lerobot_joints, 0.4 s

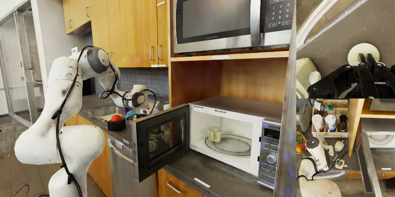R joints 49 31 -32 -108 17 134 57, 600 210 31, 3 -4 -100, 75 66 -1, 10. Camera -231 -559 504, 74 65 -19, 65 -76 -4
{"j1.pos": 49.2, "j2.pos": 30.8, "j3.pos": -31.7, "j4.pos": -107.9, "j5.pos": 17.5, "j6.pos": 134.2, "j7.pos": 57.1, "grip.pos": 11}

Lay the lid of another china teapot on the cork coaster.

{"j1.pos": 49.2, "j2.pos": 30.4, "j3.pos": -31.7, "j4.pos": -108.1, "j5.pos": 17.4, "j6.pos": 134.1, "j7.pos": 57.0, "grip.pos": 0}
